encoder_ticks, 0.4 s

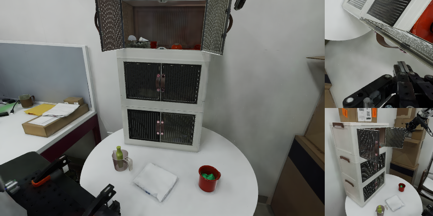R joints -33 15 0 -83 39 111 -13, 666 -270 729, 54 35 -77, 34 74 58, 0. Camera 24 -371 624, 79 47 -40, 51 -86 2
1675,2218,2045,1104,2495,3310,1903,0

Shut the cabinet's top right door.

1704,2081,2068,925,2521,3396,1936,0
